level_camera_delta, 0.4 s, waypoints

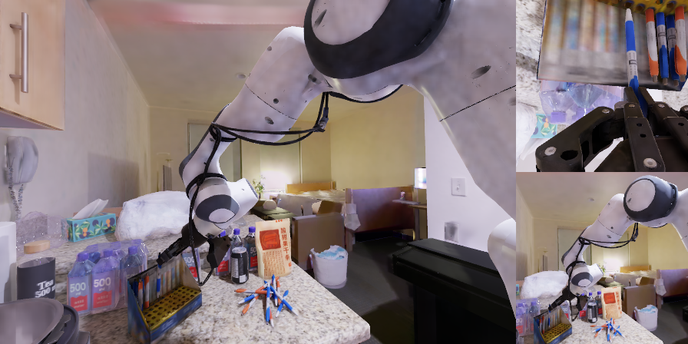R -287 248 574, -78 61 13, -15 3 -99, 8. Camera 417, 0 -1 100, 100 2 0

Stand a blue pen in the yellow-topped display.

R497506500501500500492
